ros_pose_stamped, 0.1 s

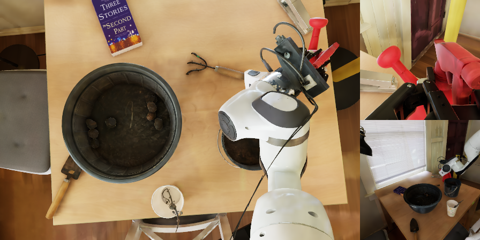R 594 -553 172, 13 -91 -39, -99 -15 3, 32. Camera 549 -159 947, 9 0 -100, -46 -89 -4
pose: {position: {x: 0.5937, y: -0.5527, z: 0.1719}, orientation: {x: 0.636, y: -0.538, z: 0.412, w: 0.370}}
gripper: {position: 0.0319}

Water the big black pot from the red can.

pose: {position: {x: 0.6042, y: -0.5593, z: 0.1679}, orientation: {x: 0.624, y: -0.537, z: 0.429, w: 0.371}}
gripper: {position: 0.0003}
